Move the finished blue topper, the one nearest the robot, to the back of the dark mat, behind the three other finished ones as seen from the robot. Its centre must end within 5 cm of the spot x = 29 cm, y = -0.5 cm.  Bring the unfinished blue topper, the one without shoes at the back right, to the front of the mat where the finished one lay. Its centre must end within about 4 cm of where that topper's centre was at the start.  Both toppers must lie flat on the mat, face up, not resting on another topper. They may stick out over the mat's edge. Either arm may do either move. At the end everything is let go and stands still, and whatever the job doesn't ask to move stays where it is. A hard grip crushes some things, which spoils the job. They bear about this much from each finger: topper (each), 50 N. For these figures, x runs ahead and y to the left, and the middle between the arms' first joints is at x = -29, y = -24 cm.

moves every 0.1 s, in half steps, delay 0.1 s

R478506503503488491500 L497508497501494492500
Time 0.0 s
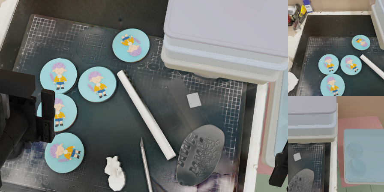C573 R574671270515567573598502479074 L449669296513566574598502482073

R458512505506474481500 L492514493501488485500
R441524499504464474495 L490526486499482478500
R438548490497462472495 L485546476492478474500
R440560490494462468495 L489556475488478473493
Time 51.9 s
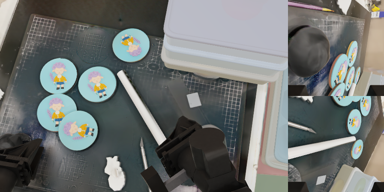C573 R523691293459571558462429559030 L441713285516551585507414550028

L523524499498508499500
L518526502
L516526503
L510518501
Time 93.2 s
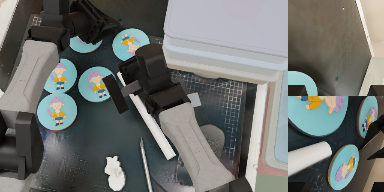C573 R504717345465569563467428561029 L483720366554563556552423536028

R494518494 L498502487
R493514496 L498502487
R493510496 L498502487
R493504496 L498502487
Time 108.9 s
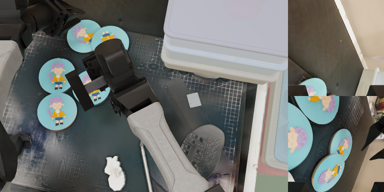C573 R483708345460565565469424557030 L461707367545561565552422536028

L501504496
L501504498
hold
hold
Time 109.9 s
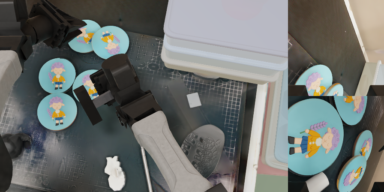C573 R489716336460570559464428560030 L463709356549561562550422537028

R543420466513458504500 L515502436490500486500
R525436475511466504500 L511502455491498489500
R514454471508464503500 L512508464491498489500
R511462468508464503500 L510510470491498489500
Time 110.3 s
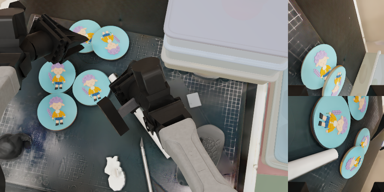C573 R497711332450568554457427552030 L465709348552560561547420538028

R510462465507466504500 L510512470489498490500
R513454475507474504500 L510508478491498490500
R507450485509482505500 L508510490494498494500
R499450489507488504500 L509512497497498495500
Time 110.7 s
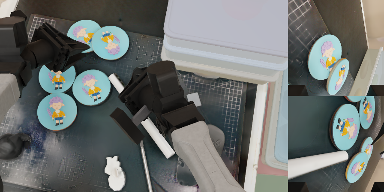C573 R499712329443568547450427546030 L466711344554560559544420541028

R497456491508492503500 L509516499
R499460491506496502500 L511520497495498496500
R502460494506498502500 L513524498492498497500
R502460494505498504500 L515528499492498497500
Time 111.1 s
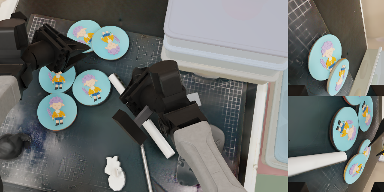C573 R498711328442567546449426545030 L466711344554559560544419540028

R501464496 L515528499492498497500
R501476496 L511528497492498497500
R503494497 L508530496491496497500
R505508497 L508530496490496499500
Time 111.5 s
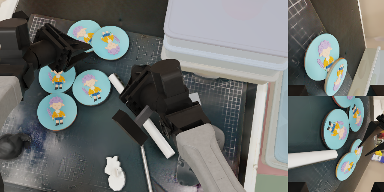C573 R497705328440565547450424541030 L467711344555558560543419539028

R504512499 L506530496490498499500
R504508501 L507528498490498499500
R502506501 L505528497492498499500
R500506500 L503528499492498499500
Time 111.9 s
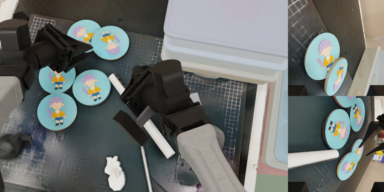C573 R498705328440565547450424542030 L468711344555558560543419540028

R500506500 L501528498494498500500
R500504500 L498524499494498500500
R500504500 L497512501
R499504502
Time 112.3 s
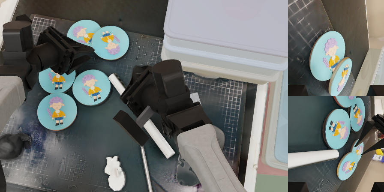C573 R498705328440565547450424542030 L468714344555560558542420543028

R499504502
R500504500
R500504500
hold
L499496502
L499496502
L499496502
hold
L499496502
L504504501502498501500
L508510501502496501500
L510516501
L511526497
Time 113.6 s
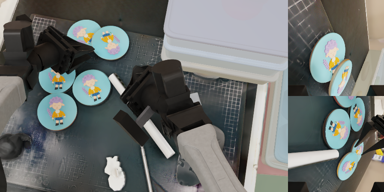C573 R498705328440565547450424542030 L468714345554559560542419542028

L510532495
L508536494
L508532496
L509524499
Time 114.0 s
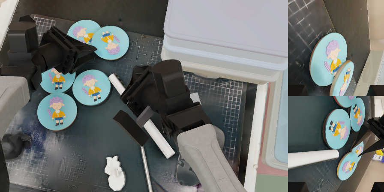C573 R498705328440565547450424542030 L469717345553560560542420543028

L508520501
L509514503
L511508506
L511502510
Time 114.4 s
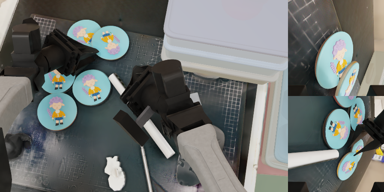C573 R498705328440565547450424542030 L470720345553561559542421545028

L512496515
L515496518
L514496515505500497500
L514496515505500497500
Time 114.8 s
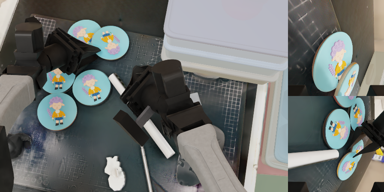C573 R498706328440565547450424542030 L472720346553561559541420544028

L512496515505500497500
L510496514505500497500
L509496511
L508496509
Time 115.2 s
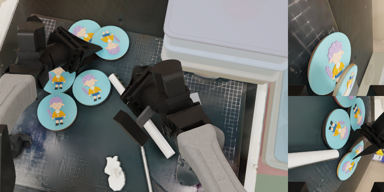C573 R498706328440565547450424542030 L472720347554559560541420544028

L508496509
L506496508
L504496506
L503498503
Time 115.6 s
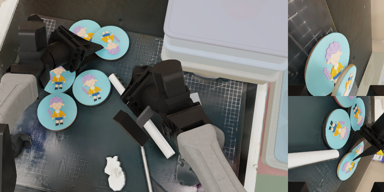C573 R498706328440565547450424542030 L473720348554559560540419543028

hold
hold
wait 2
L501496503503500499493
L503496503503500499493
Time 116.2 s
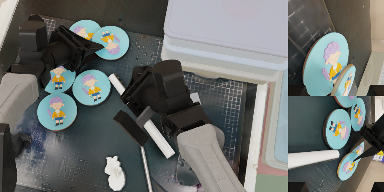C573 R498706328441565547450424543030 L473720349554558561540419542025

L503494503503500497488
L504494501504500495495
L504490501507500492490
L504490495506502489494
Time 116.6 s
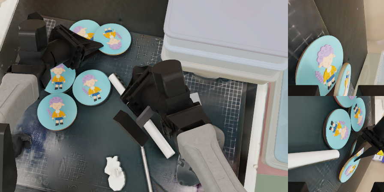C573 R498706328441565547450424543030 L474717351555553565539416537012

L504488487504502487489
L503488480503502486491
L500474475501502484492
L499452477504502480492
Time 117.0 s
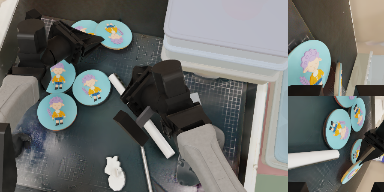C573 R498706328441565547450424543030 L475714353557546568534411531009

L496430473506500475492
L495410471509500473492
L492416474505502479493
L490428480505502485493
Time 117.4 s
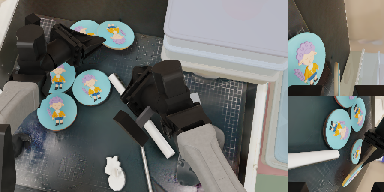C573 R498706328441565547450424543030 L476709351561538569524408529008

L486444485505502491493
L486458485504500495493
L486462485
L486462485
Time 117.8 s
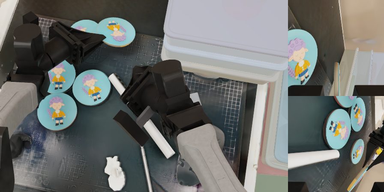C573 R498706328441565547450424543030 L476707350562537570522407529008

L487462489505500497493
L494470494
L499486496
L501502496
